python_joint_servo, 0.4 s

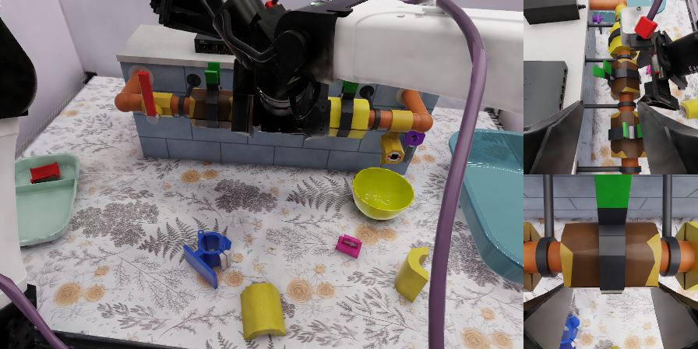R joints 52 108 97 -44 34 39, 342 14 186, 73 2 -68, 4 -100 2, 84. L joints -6 119 134 -80 72 62, 401 112 328, 3 -96 -28, -100 -4 3, 59. Camera -113 2 519, 72 5 -69, 11 -99 4
right.servo_j([0.916, 1.886, 1.695, -0.776, 0.600, 0.675])
right.gripper.move(0.084)
left.servo_j([-0.108, 2.072, 2.330, -1.393, 1.248, 1.088])
left.gripper.move(0.059)

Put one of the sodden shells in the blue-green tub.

right.servo_j([0.914, 1.887, 1.680, -0.765, 0.587, 0.666])
right.gripper.move(0.085)
left.gripper.move(0.060)
